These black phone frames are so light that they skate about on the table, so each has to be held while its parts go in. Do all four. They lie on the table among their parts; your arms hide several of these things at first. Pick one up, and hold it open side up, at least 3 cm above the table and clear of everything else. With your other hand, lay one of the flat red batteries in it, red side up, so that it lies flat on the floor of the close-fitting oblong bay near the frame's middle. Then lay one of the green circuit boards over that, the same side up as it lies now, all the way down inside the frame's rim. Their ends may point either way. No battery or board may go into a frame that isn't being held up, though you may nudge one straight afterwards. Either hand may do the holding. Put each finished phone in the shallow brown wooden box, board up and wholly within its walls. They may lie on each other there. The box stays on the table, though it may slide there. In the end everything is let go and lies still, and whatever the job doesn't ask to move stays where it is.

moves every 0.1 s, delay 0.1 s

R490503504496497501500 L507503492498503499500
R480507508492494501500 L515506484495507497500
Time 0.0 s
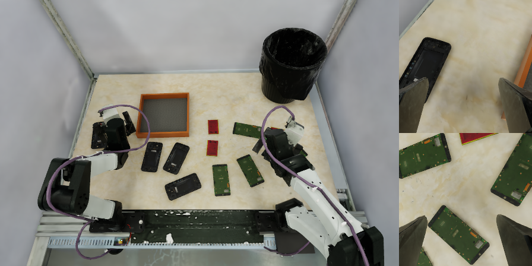C561 R558712344519569569587521455087 L402716378455529584589503546086

R458513518484488502500 L532512466490515495500
R438513529479484504500 L548513452486522492500
R423509538476482506500 L559517442483526490500
R418510539475482507500 L561524436479528490500
R418510535474482506500 L560534431474528493500
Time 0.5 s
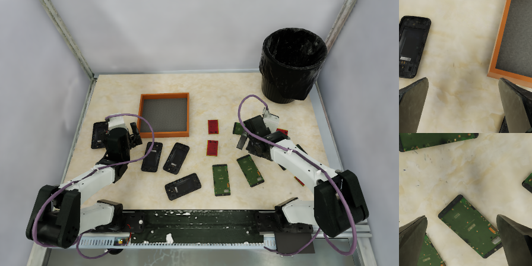C561 R542721352510586549594508466087 L415718365476540588597502526086

R418512532472483505500 L559540427470528495500
R421515527470483502500 L549537434473523498500
R425517521468482499500 L537533442476518499500
R442512510472485498500 L518522462484509500500
R459507500476487497500 L507513478490503499500
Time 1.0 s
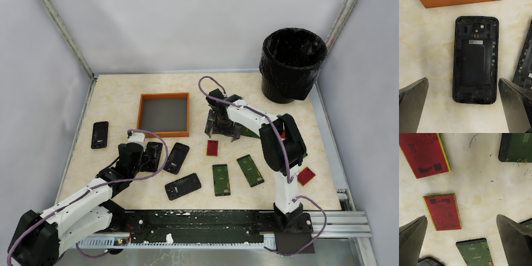C561 R510730371500598520598504483087 L435727343506563578600501491086

R483498488483492497500 L501506490495500499500
R496492485488495497500 L502501495
R502490485493497498500 L502499498
R501491490495498499500 L502499499
R498492495497498500500 L503498500
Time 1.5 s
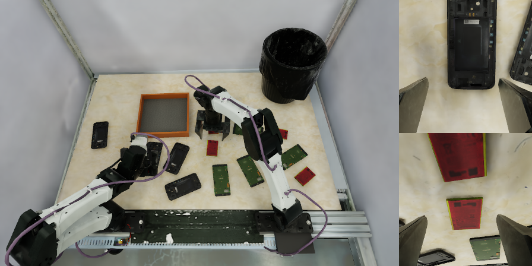C561 R503733370501600504599499489087 L436730339507568573599501490086

R497492496 L502498500
R497493498 L502498500
R498497498 L501498501
R499500497
hold
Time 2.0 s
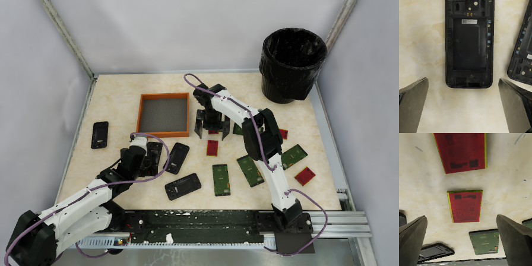C561 R503730370501600503600500491087 L436729339508568573600499490086

R500502500
R500502501
hold
hold
hold
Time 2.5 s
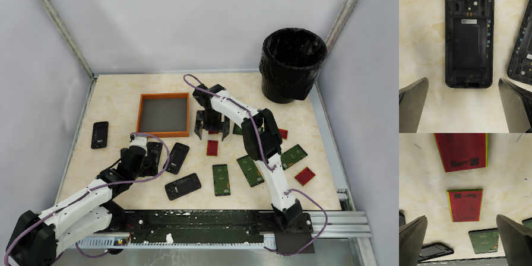C561 R503730369501600502600499491087 L436729339508568573599499490086

hold
R501504501501500500486 L502503501
R501508500501499500486 L503507501
R502514500501499500490 L505512501
R504519498 L506515501501501499500
R505522496500498499500 L505516501
R505519496 L502515500
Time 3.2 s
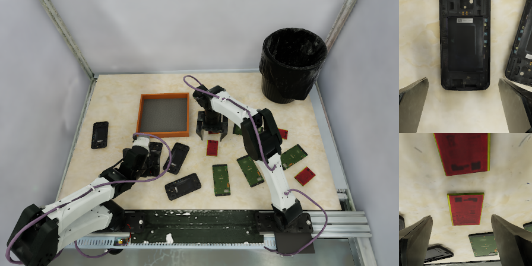C561 R503733369501600502600499492073 L437732339509569572599500489086

R504516498 L502513501
R503515499 L502512501
R504516498 L501513500
R504517497 L500513499
R505516496 L500511499
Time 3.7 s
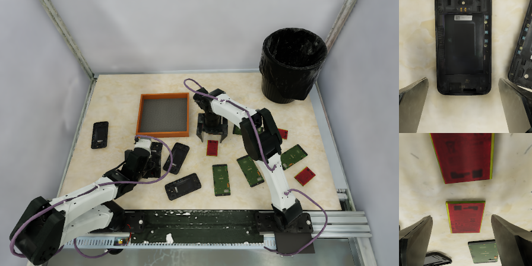C561 R503736369500600503600500494073 L438736339509569572599499488086

R505515496 L500509499
R505512496 L500507499
R505510496 L500506498
R505509496 L499506497
R505509495 L499506497
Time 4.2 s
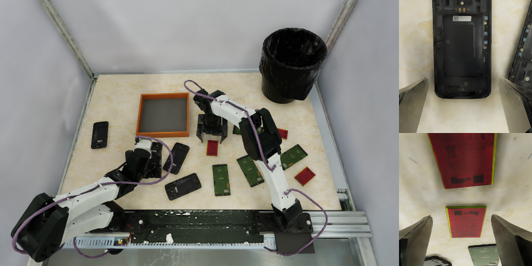C561 R502738369500600504600500494073 L438737340509568573599499488086

R505508496 L498507496
R503505498 L498506497
R502503500 L499503499
R502503500
R502503500
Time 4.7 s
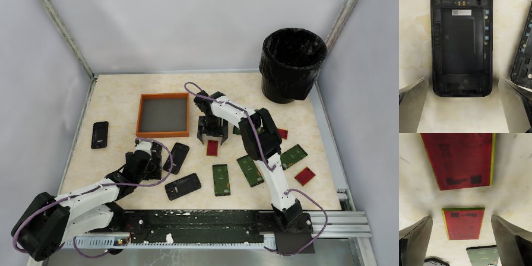C561 R503739368501600502600499494073 L438739339510568573599498488086

R502503500
R502503500
R502503500
R502503500
R502503500
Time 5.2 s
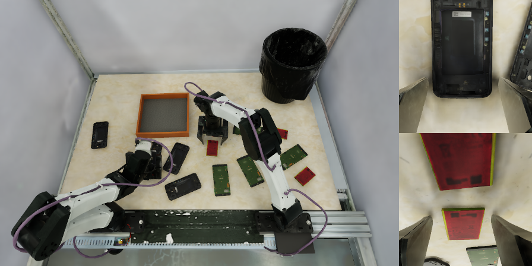C561 R503739368501600502600499494073 L438738339509568573599498489086

R502503500
R502503500
R502502500500501500463 L500500499500501501472
R502503500500501500463 L500500499500501501472
R504502499500501499473 L500500499500501501479
R503502500500501499489 L499500499500500500489
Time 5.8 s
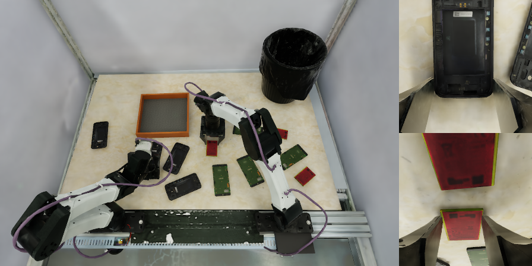C561 R503739368500600502600500495049 L438738339509568573599499489070

R503502500500501499489 L499500500500500500489
R503502500500501499489 L499500500500500500489
R503496499 L499494500
R503490499 L499488500
R505479499 L505474500
R507468498 L511460502
R512461497502501499490 L535459504
R516454496 L553466503500497500490
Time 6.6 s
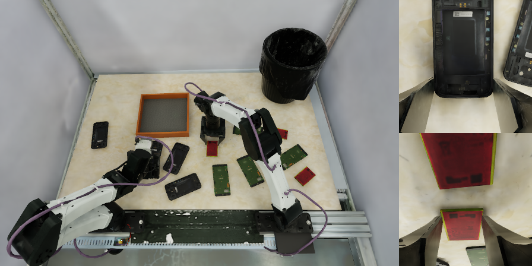C561 R504739367501600501600499495049 L440732339510567574599499487070

R517449498505500501490 L568483499498495501490
R520446498506500502490 L572493500498492502490
R522448496505500501490 L572493504500489500490
R523452494504499501490 L575486508503488497490
R523455493504499500490 L577484509503489496490
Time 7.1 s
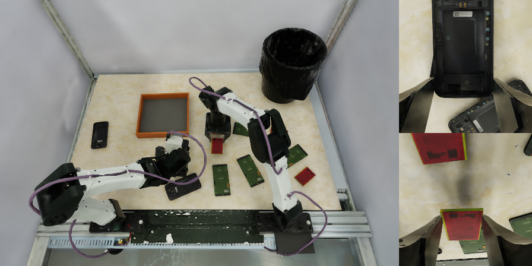C561 R509729366501600504600499494049 L470727338511570571599502483070

R523456491504499500490 L577486507503490498490
R522455491504499500490 L566490505502491500490
R522455492504499501490 L556492504502492501490
R510460494504499501490 L530494503501493502490
R496466494503499501490 L512495502501494502490
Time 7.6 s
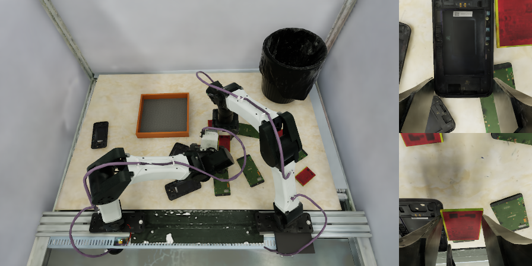C561 R516720364502600506600498495049 L501724340510568573599498489070

R475475495 L498496502501495503490
R458480498503500501490 L495496503501496503490
R456487502504500502490 L497496503501497502490
R465498502502502502490 L498497503502497502490
R484500501501504501490 L498497503502498501490
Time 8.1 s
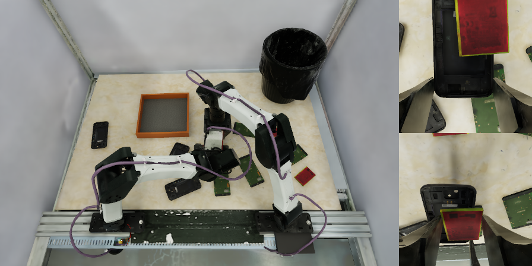C561 R507717363502600507600498499049 L503723340507569572600499492070

R492495505502505502490 L499496503502498501490
R494489507503504502490 L499497503
R496488507503504502490 L500497502
R496487507503503502490
R496487507504503502490
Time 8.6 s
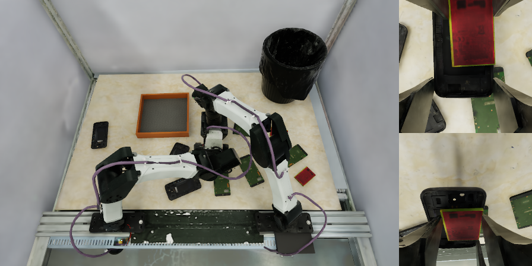C561 R505720361503600505600497498049 L503722341505567574600499494070

R496487507504503502490
R496487507504503502490
R496487507503503502490
R497489506503502502490
R498492503
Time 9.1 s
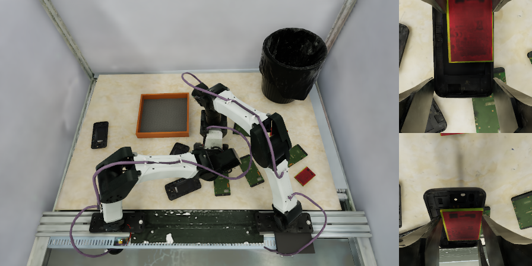C561 R504719363502600508600499496049 L502722341505567574600500494070

R501497499
R502498498
R502498498
R501498498
R501498499
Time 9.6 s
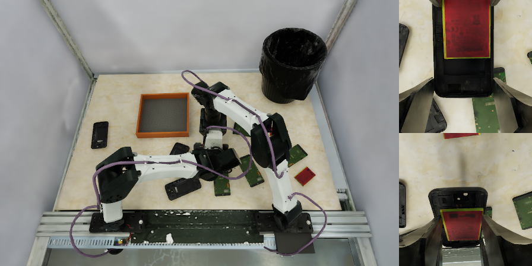C561 R503718364501600508600499495049 L502722341505567574600500494070

R501498499
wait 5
R499499497
R498500494501500501490
R497503491
R497507487502501501490
R496509488
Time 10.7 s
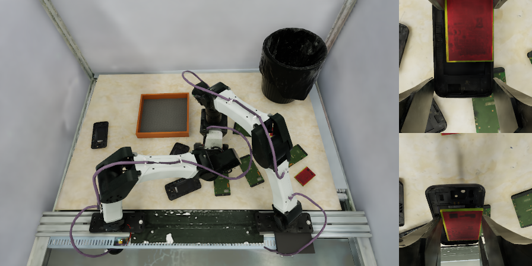C561 R504717362502600508600499494049 L502722341505567574600500494070

R494510491
R494507497
R496506499
R497504499
R497504498
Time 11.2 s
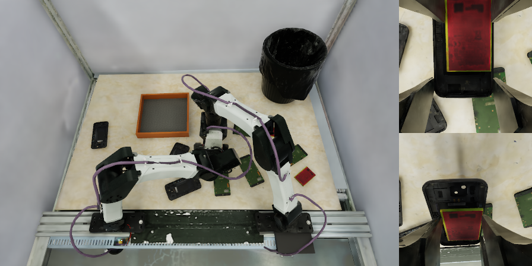C561 R504719360502600508600499494049 L502722341505567574600500494070

R498504497500500501514
R498504497500500501513
R498503497500500501511
R497502498
R497501499
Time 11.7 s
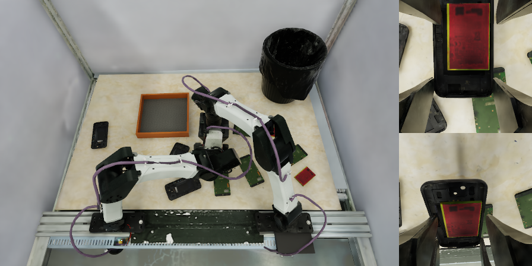C561 R504720360501600509600499494060 L502722341505567574600500494070

R498501499
R500496502
R501491505
R516485507 L501500500501500492490
R529480511 L501500500502500485490
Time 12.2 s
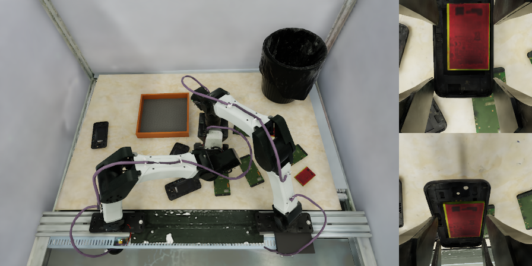C561 R503719360501600509600500494060 L503722341505567574600499494070

R554481508 L500500500504499473490
R575483505 L503491501506498462490
R578500490500490499500 L511482505509497462490
R567515482502482499500 L518476508511496466490
R545537471504468500526 L520476511519495483490
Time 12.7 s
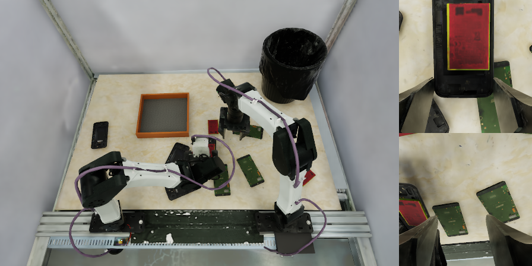C561 R526714360502599510600499490060 L499727338519561577597478493070

R527549466507457501526 L512481510525493499490
R515547474508458503519 L505483509531491510490
R507538486510463504500 L499490508533491518490
R498520504509474505500 L496488512525492516490
R494509512508483505500 L495483513517493511490
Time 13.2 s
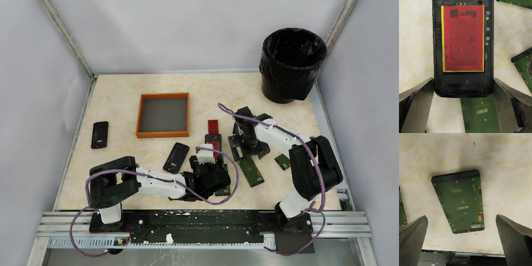C561 R539730343499599512596498528085 L504726338517540590598482490070

R492502513505490504500 L496481512499495508490
R494502509503493503500 L497485509485497509490
R496502504500495502500 L494492506472499512490
R497503502499496501500 L489502502464500514490
R498503501499497501500 L483510497468500513490
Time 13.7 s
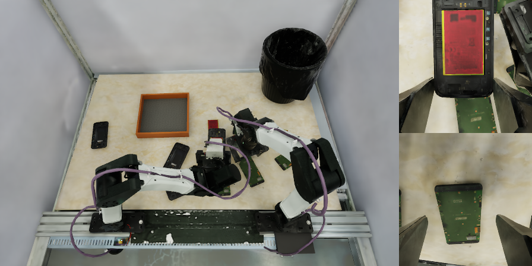C561 R538731346494598518593499537085 L507719342512545588599490492070

R499502501 L481516490474501512490
R499503501 L481520487482501510490
R500503500 L484518489487500508490
R500503500 L490510495492499504490
R501502500 L495504498495499502490
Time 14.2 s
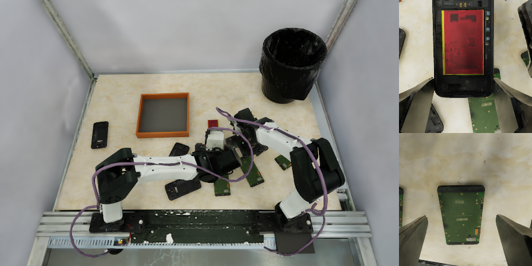C561 R537731346493598518592500540085 L504722340507565576600499492070

L497502500497498501490
L497501501
L497501501
L497502501
L497502502
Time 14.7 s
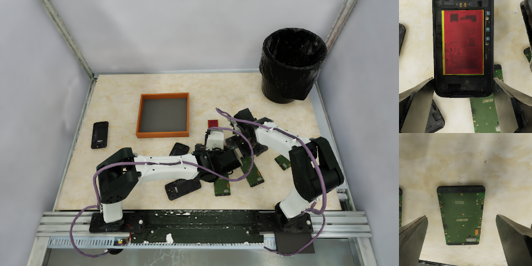C561 R537732346493598517592500540085 L503722340506567574600500493070

L499500502
hold
hold
hold
hold
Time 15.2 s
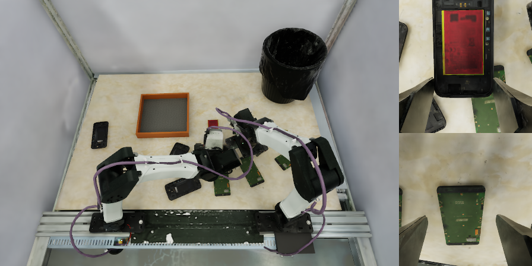C561 R537732346493598517592500540085 L503722340505568573600500494070

hold
R499503501500500500496
R499507501
R499512501
R499514502
R500514501
R501515498
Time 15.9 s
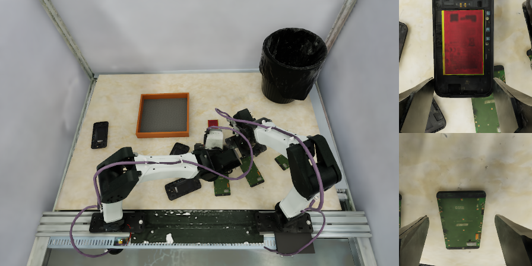C561 R537734347493598517592500540082 L503722340505568573600500494070

R502514496
R502514495
R502514496
R502514495
R502511495
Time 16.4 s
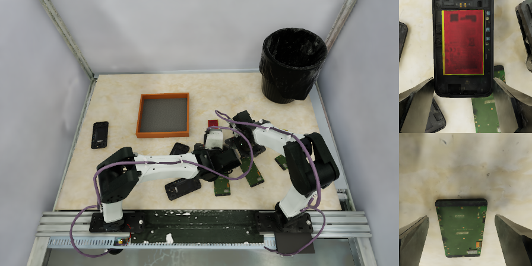C561 R537737348493598517592500540082 L503722340505568573600500494070

R502509495
R502507495
R502506494
R502507493
R503507493
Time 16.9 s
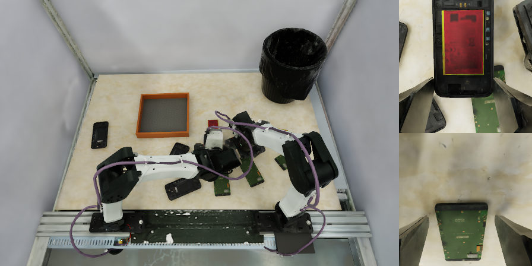C561 R537738348493598518592500540082 L503722340505568573600500494070

R503505494
R501503497
R501503497
R501503497
R502503497
R502503497
R501503497
R501503497
R501503497
R502503497
R502503497
R502503497499499499469
R501503497499499499469
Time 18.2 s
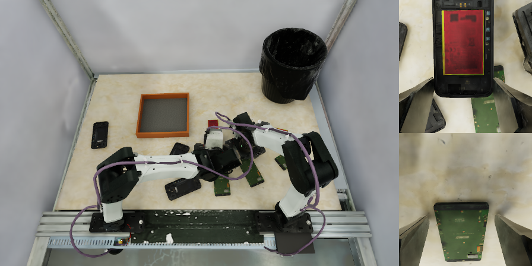C561 R537739347493598517592500540078 L503722340505568573600500494070

R502501497499499499477
R502500497499500499489
R502500497499500499489
R502500497499500499489
R502494497
R502488497
R501472505499504499490
R499457514499509499490
R495439535501519500490
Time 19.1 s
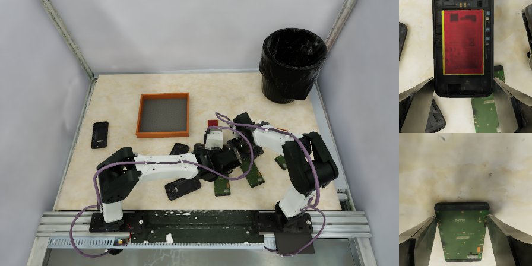C561 R537738346493599515592500539063 L503722340505568573600500494070

R490430555503528501490
R489433559501534500490
R489443552498536498490
R473461530495528497490
R458473515495521497490
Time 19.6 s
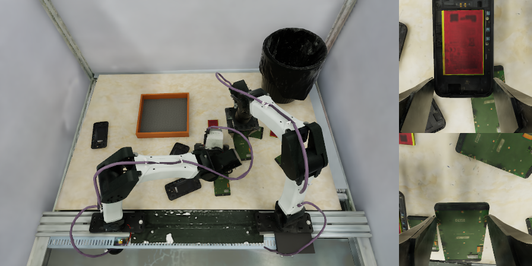C561 R530716369495597522599502511063 L503722340505568573600500494070

R444485501496513497490
R436493495497508497490
R445497496499507498490
R457500499500507498490
R477501502501507498490
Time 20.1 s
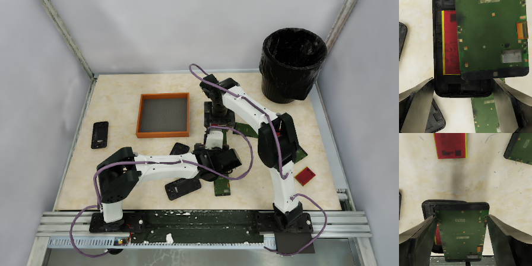C561 R507715371498598517600501501063 L503722340505568573600500494070

R490501504502506498490
R497497504503504498490
R499493504503503499490
R500493503503502498490
R500493503503502499490
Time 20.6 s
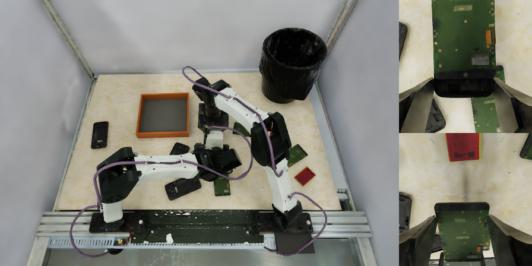C561 R504718371500599516600500497063 L503722340505568573600500494070

R500493503502502499490
R500493502
R499493502
R499493502
R498494502
